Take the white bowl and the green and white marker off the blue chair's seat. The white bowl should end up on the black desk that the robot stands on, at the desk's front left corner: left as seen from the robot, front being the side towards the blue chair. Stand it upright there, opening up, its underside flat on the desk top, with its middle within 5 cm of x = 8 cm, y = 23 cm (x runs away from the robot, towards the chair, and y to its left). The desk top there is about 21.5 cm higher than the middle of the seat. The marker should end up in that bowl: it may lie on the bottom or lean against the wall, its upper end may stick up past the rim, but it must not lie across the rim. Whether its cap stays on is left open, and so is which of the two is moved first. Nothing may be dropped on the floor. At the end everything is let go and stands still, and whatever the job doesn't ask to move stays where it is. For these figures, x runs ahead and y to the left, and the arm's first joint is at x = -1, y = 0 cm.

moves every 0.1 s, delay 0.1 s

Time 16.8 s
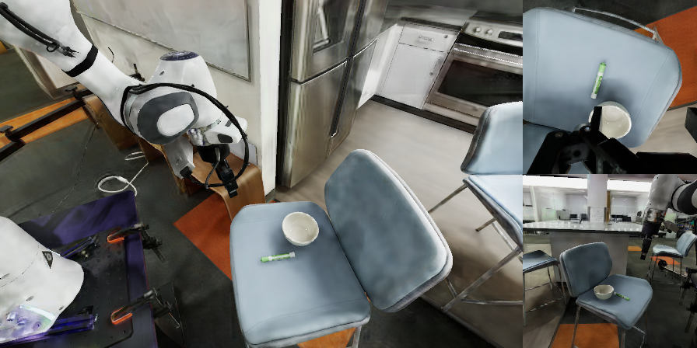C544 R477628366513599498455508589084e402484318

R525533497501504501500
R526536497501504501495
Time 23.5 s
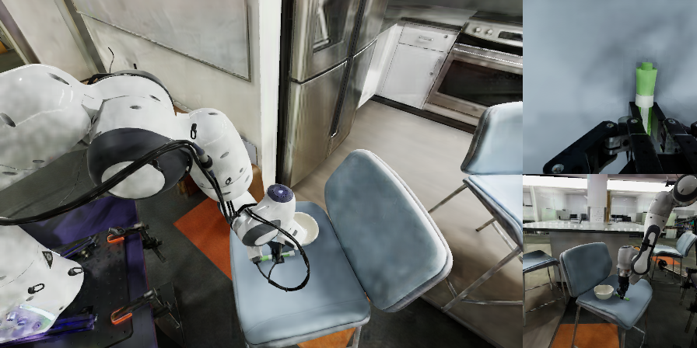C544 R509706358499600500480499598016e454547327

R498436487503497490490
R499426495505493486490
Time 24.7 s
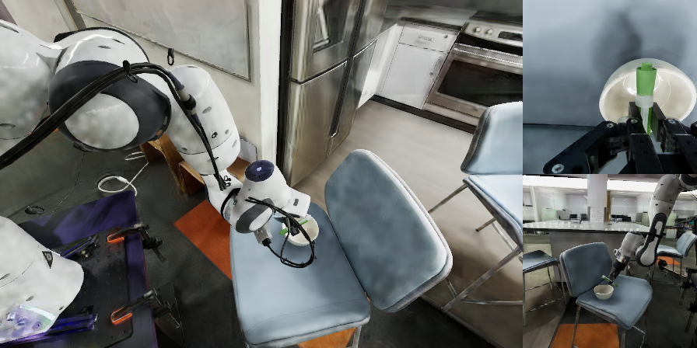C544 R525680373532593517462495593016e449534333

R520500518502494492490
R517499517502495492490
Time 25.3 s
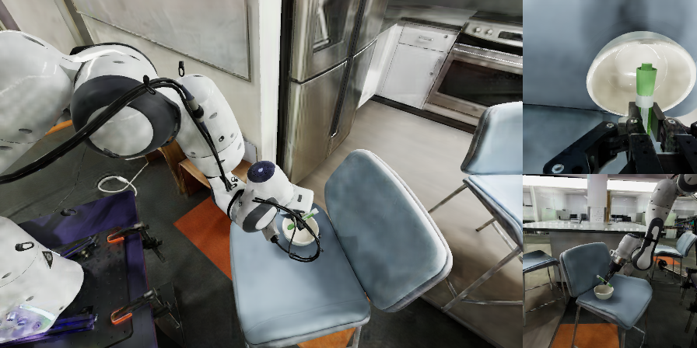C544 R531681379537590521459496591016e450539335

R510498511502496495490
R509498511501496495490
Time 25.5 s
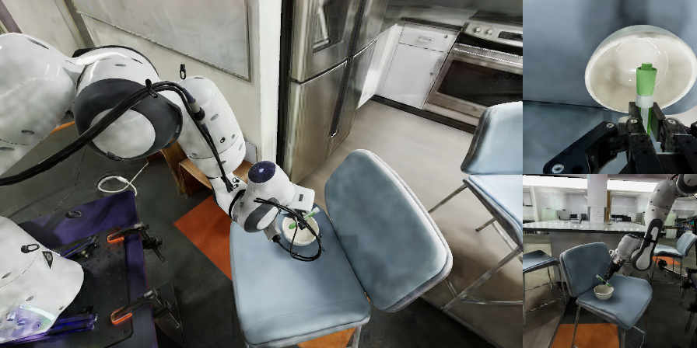C544 R533681380539590522458496591016e450540336

R506498509501496496490
R504497507501496497490
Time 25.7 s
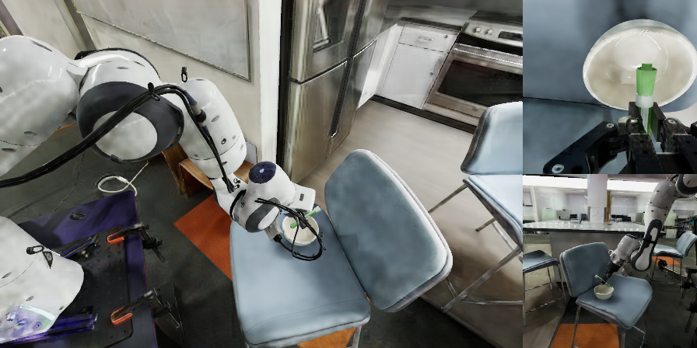C544 R534681381539589522457496590016e450541336

R503497505501497497490
R502497504501497497490
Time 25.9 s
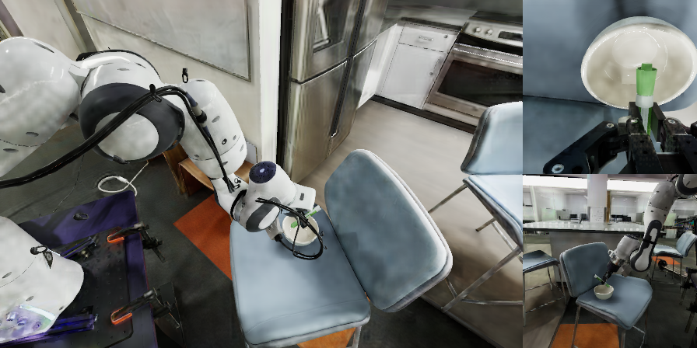C544 R534681381539589522457496590016e450542336

R501497504501497498490
R501497504501497498490
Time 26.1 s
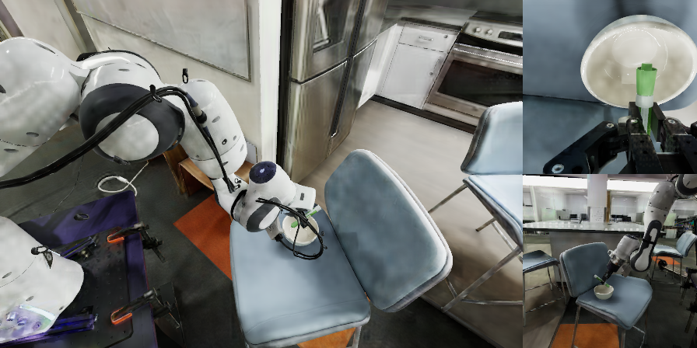C544 R534681381540589523457496590016e450542336

R501497503
R501498501
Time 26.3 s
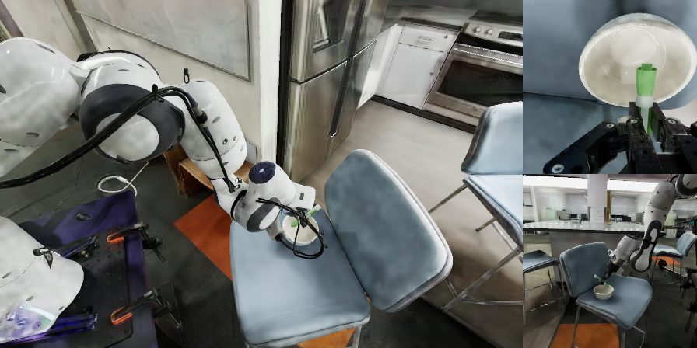C544 R534681382540588524455497589016e450542336

hold
hold
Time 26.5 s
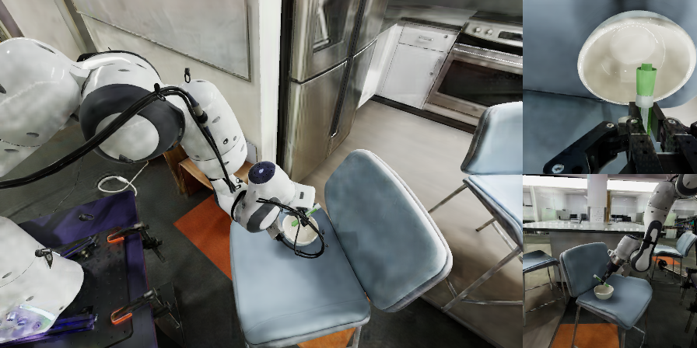C544 R534680382541588524454497589016e450542336

hold
hold
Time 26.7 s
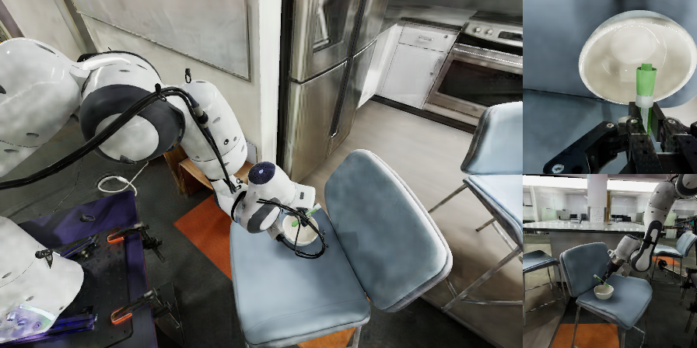C544 R534680382541588524454497589016e450542336

hold
hold
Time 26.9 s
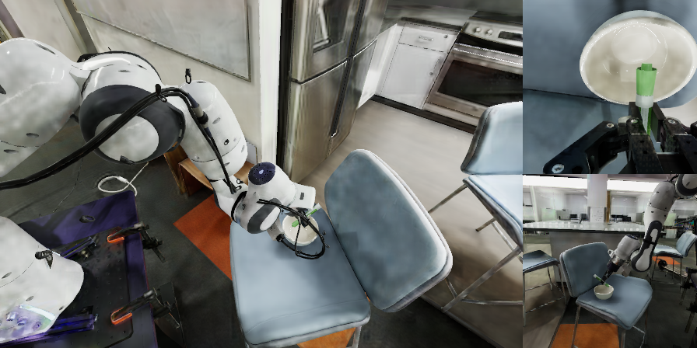C544 R534680382541588524454497589016e450542336

hold
R499510500
R499521500501501500490
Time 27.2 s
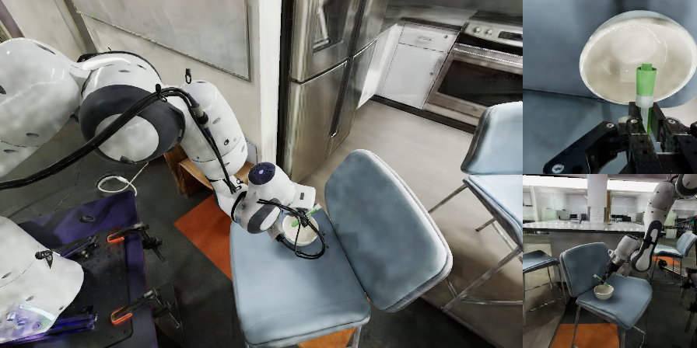C544 R534681382541588524454496589016e450543336

R499535500
R500545500
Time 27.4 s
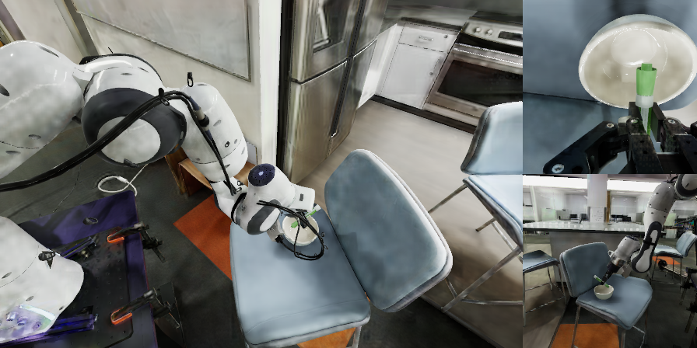C544 R533684382540588524455496589016e451545336

R502539500
R505531500
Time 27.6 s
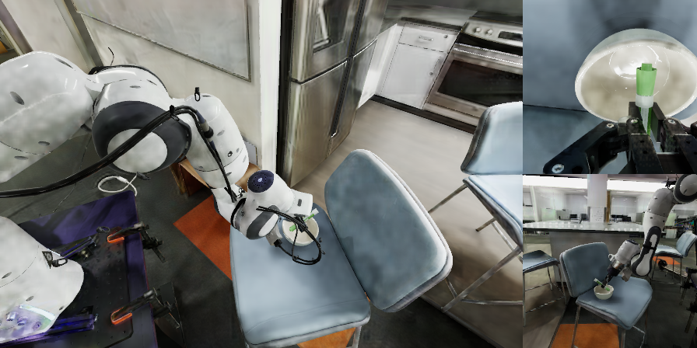C544 R532692382540588525454495589016e452551336

R507522500
R508514500
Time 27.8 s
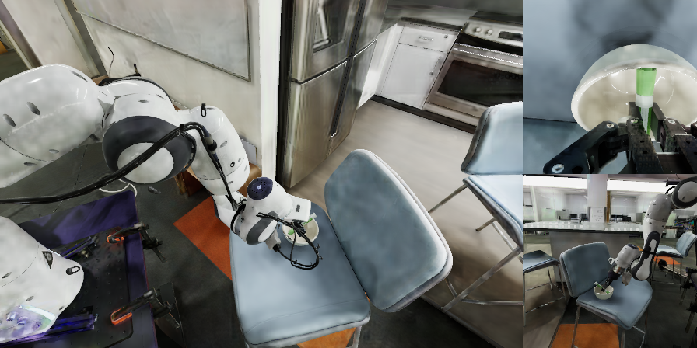C544 R532695382540588525454495589016e452554336

R507509500
R506505499501501499515
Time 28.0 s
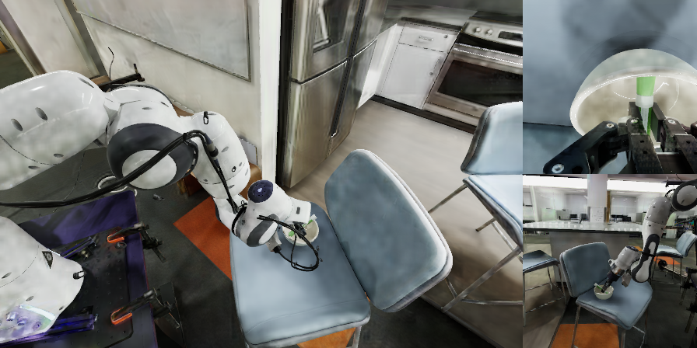C544 R533697382540588525454495589016e452556336

R505503499500501500515
R504501499500501500515
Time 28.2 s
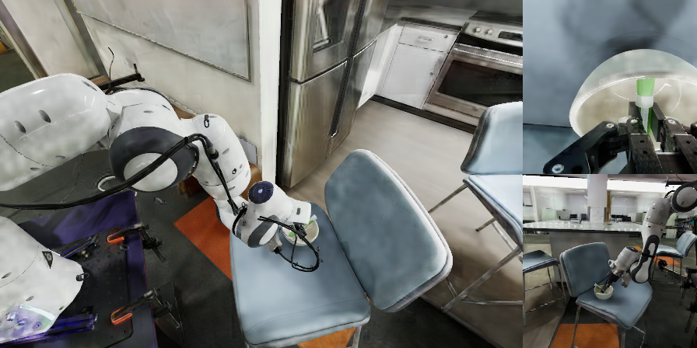C544 R534697382540588525454495589027e452557336

R502501500500501500508
hold
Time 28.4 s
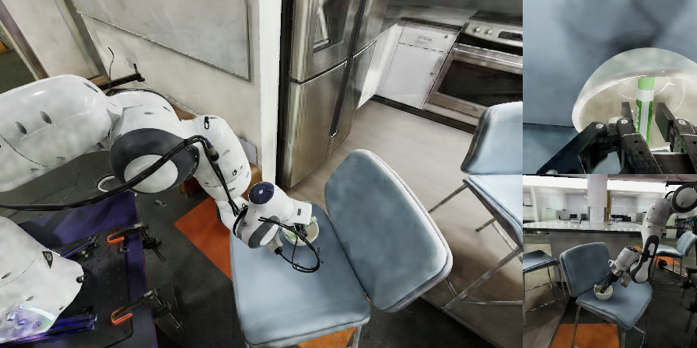C544 R534697382541588525454495589031e452558336

hold
hold
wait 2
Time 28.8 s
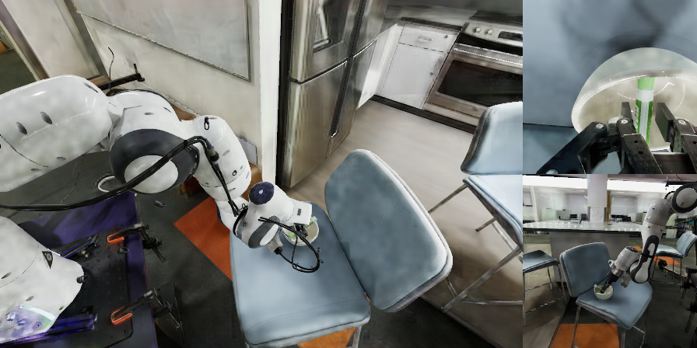C544 R534697382541588525455495589031e452558336

hold
hold
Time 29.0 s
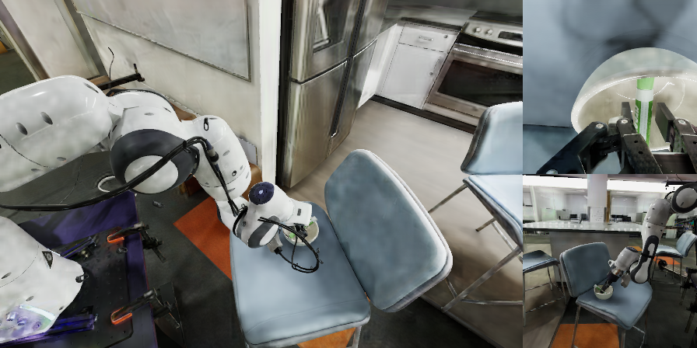C544 R534697382541588525456495590031e452558336

R496487497
R492474495
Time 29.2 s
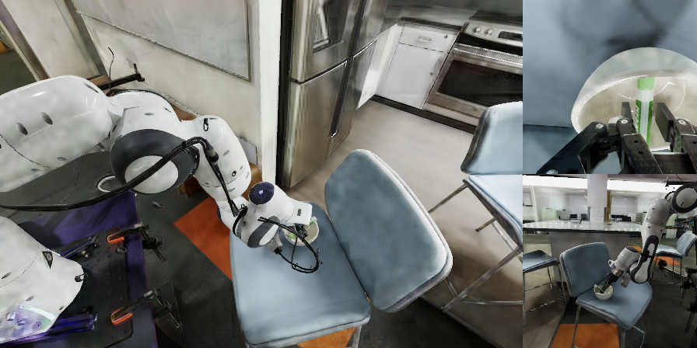C544 R534697382541588525456495589031e452557336

R486466498495497503500
R479460501491495506500
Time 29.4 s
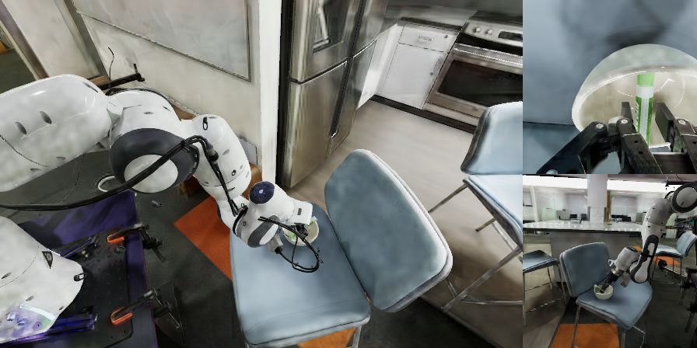C544 R534694382541588525455496589031e452554336

R474464505485493510505
R471470509480492513505
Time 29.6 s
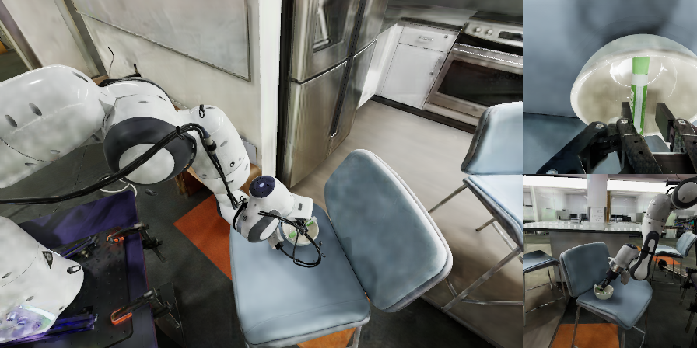C544 R533691384538590522453498588032e451550338

R470476511478491514507
R471481511477490514500
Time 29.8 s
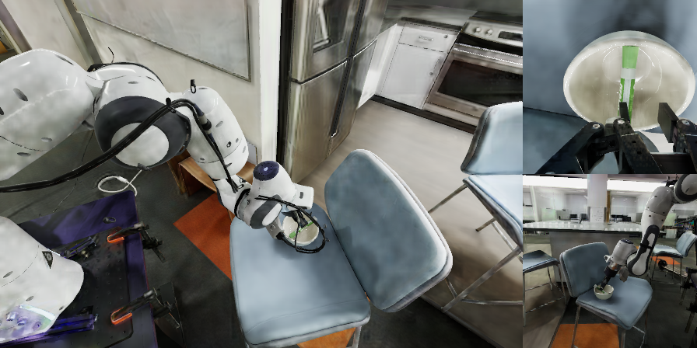C544 R529687387529595512448505585038e448544341

R478486504484493510500
R484488503485493509500
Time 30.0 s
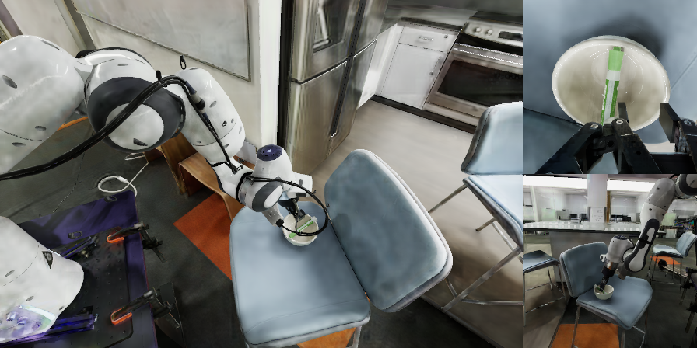C544 R525685390524597506444509583039e446541344

R488491500485494508500
R491492500485494508500
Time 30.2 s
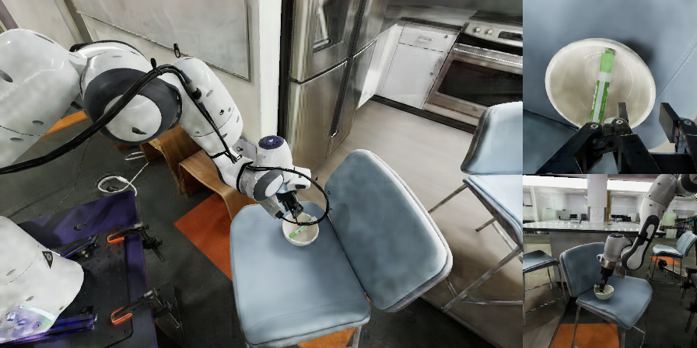C544 R524685390520598501442511581039e445540345

R494491500489496505500
R496491501490496504506
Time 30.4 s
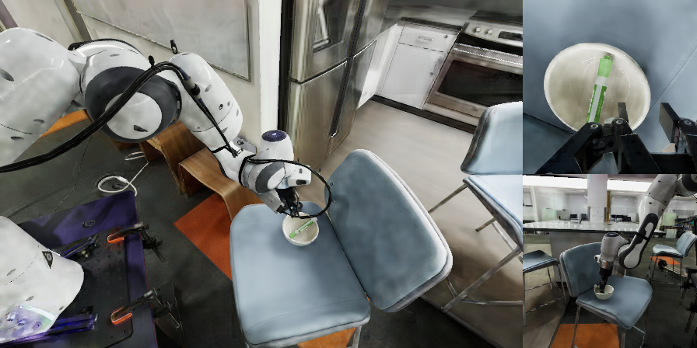C544 R522685392517599496440513579039e445540346

R496492499490496504506
R496493499490496504505
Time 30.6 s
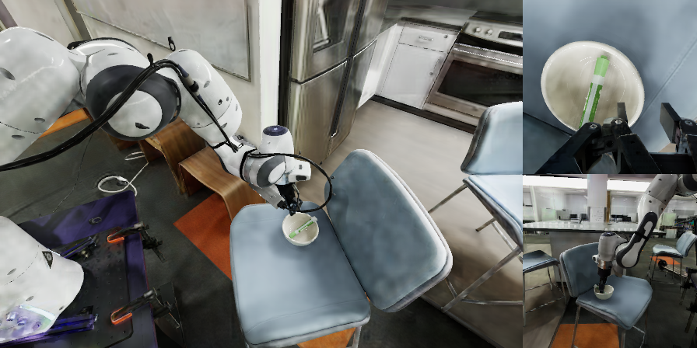C544 R521684393515599493438515577045e444540347

R496493500490496504500
R497494501490496504500
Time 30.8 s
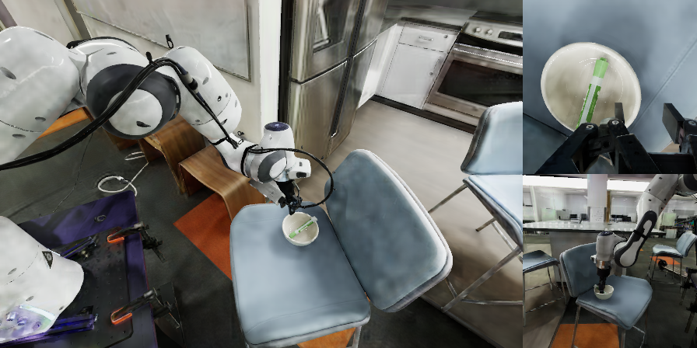C544 R520683393513599490437516576045e443540348

R498495500491497503500
R501497498494498502500
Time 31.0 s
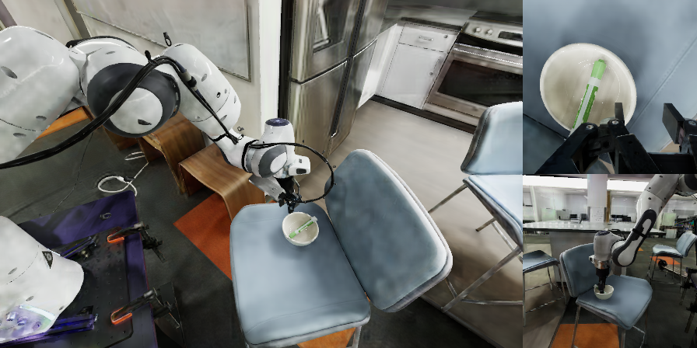C544 R519682394511598486435517574045e443540349

R503499496495499501500
R503500494497499500500
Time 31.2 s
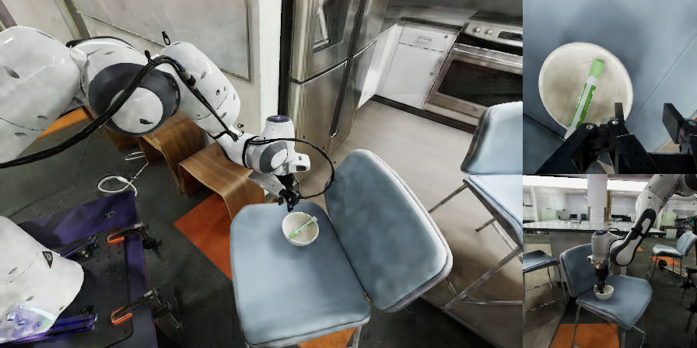C544 R519682395510598485434518573045e443541349

R503500494497499500500
R503499494
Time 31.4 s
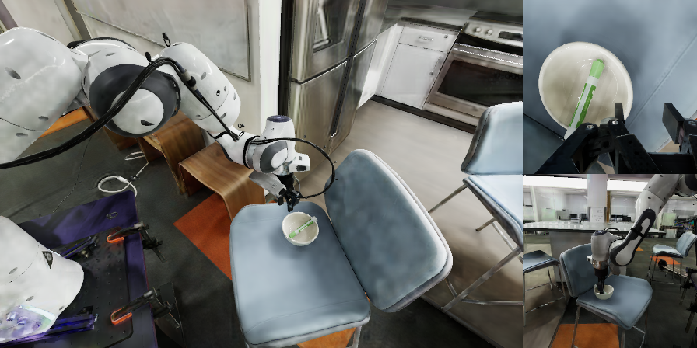C544 R519682395510598485434518573045e443541349

R503499494
R504498496
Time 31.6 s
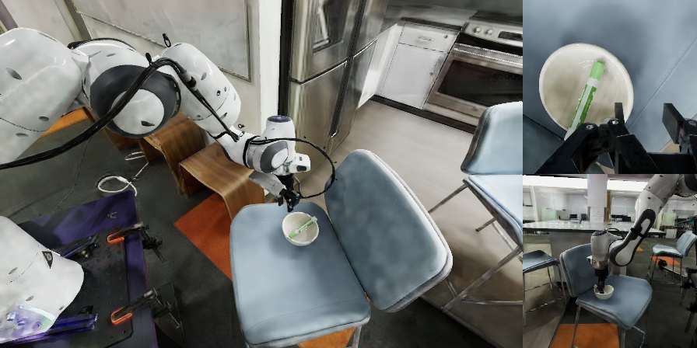C544 R519682394509598484434518573045e443541349

R503499496
R502500497
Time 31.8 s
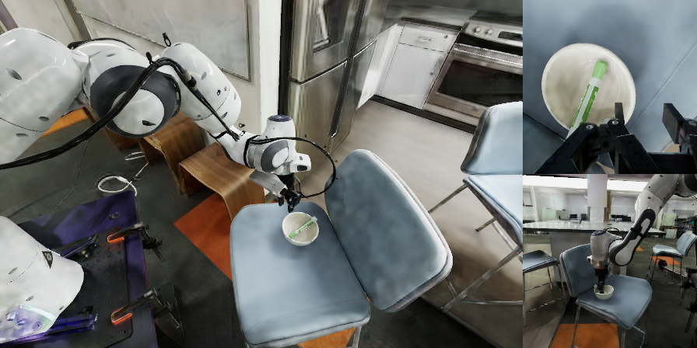C544 R519682394510598483433519572045e443541349

R501500498
hold
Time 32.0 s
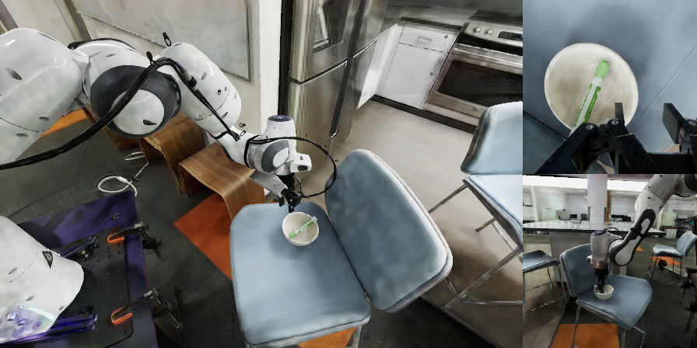C544 R520682393510598483433520572045e443541349

hold
hold
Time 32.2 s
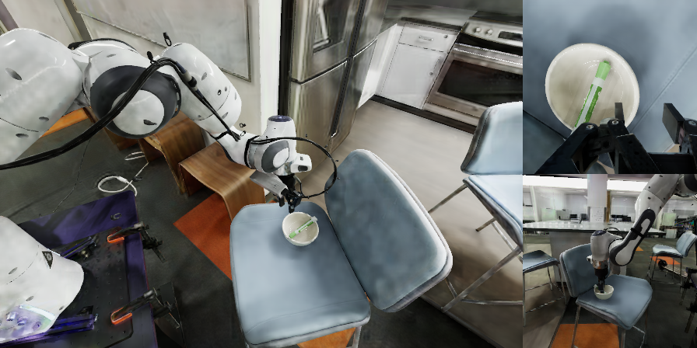C544 R520682393510598483433520572045e443542349

hold
R500510499499501499500
R501519497498501498500
R503532495498501498500
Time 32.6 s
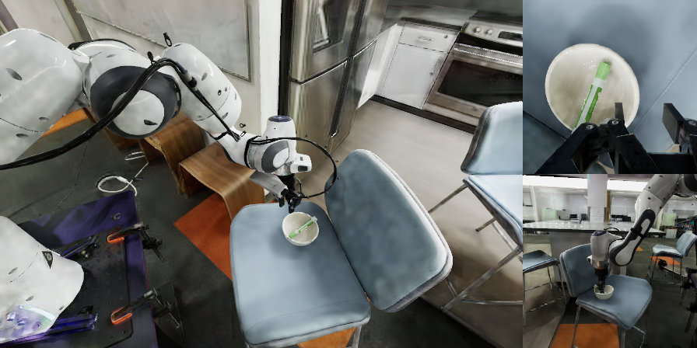C544 R520683393510598482434520572045e443543349

R505542495
R506539497
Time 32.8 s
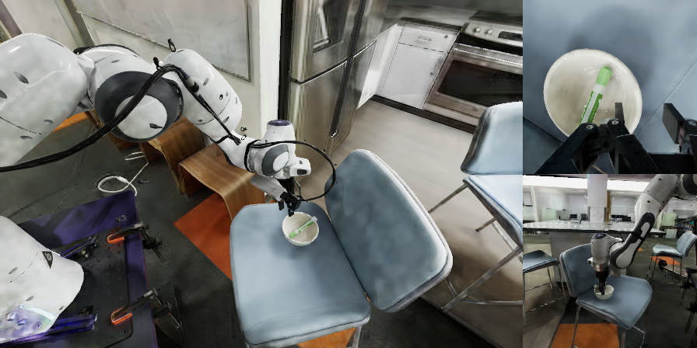C544 R519688391510598480434521572045e444546350

R508533500
R508522503502499497500
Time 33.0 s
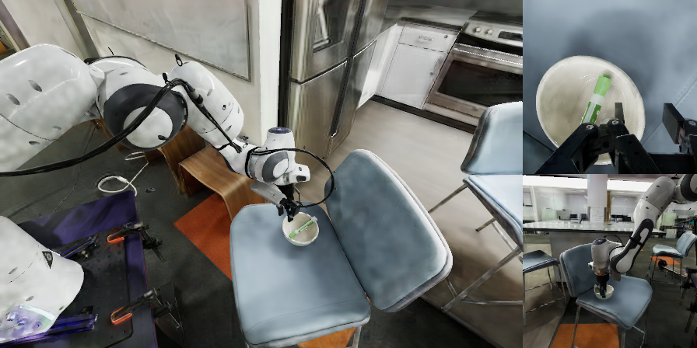C544 R519694389509597479434522572045e444551350

R508513505502499497500
R507507505502499497500
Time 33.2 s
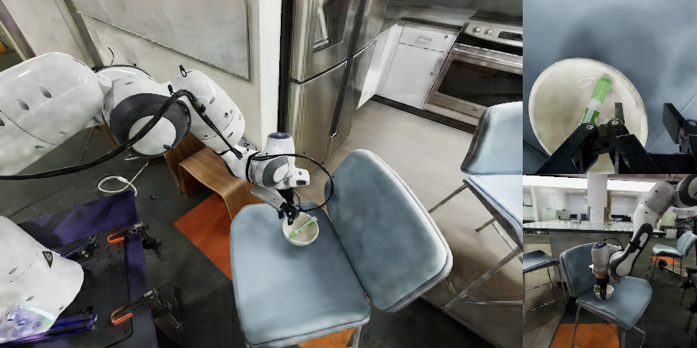C544 R520697389510597479434522572045e444553350

R506504505502500498500
R505502505502500498460
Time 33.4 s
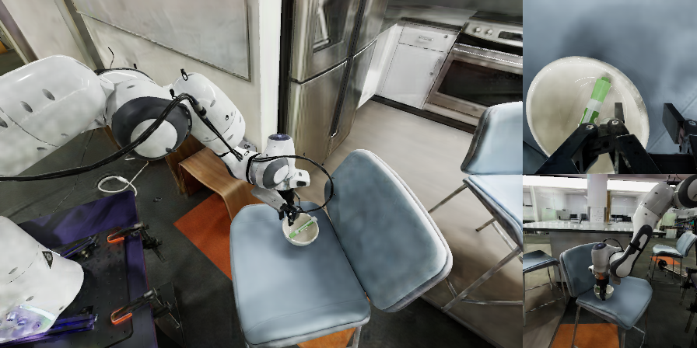C544 R520697389510597479434522572044e444554350

R504502504502500498460
R503502504502500498460
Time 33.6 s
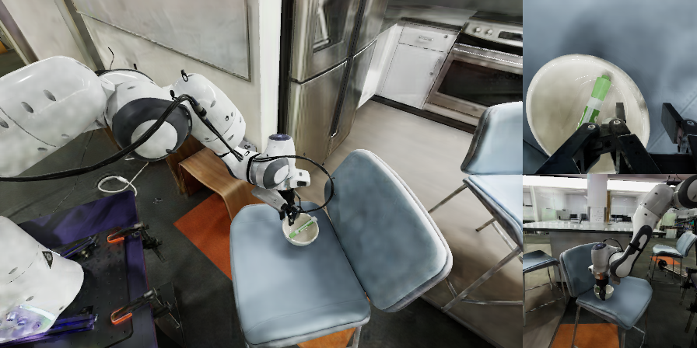C544 R521697390510597480434522572028e445554350

R503502504502500498467
R502501503501500498476
